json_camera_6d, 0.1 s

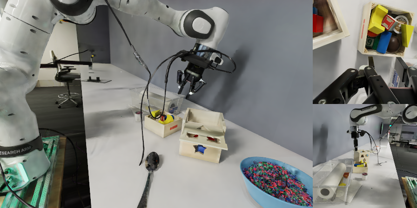R 125 -45 703, -34 86 39, -75 -49 45, 38. Camera 360, 5 -95 -32
{"arm": {"position": [0.125, -0.045, 0.703], "rotation": [-0.574, 0.139, -0.807, -0.746, -0.494, 0.446], "gripper": 0.038}}

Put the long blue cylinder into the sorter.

{"arm": {"position": [0.106, -0.024, 0.733], "rotation": [-0.718, 0.010, -0.696, -0.588, -0.545, 0.598], "gripper": 0.038}}
